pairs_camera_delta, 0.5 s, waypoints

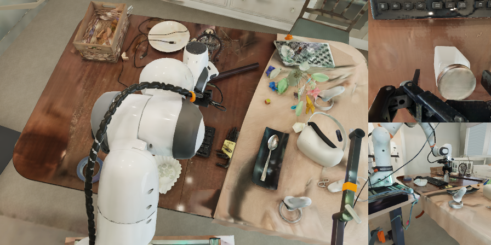R 43 -91 1148, 1 45 89, -96 -25 13, 87. Camera 1065, 0 -45 -89

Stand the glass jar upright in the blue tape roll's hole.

position x=-1 y=+2 z=-1 rotation rx=-0.1 ry=+0.0 rz=+0.0
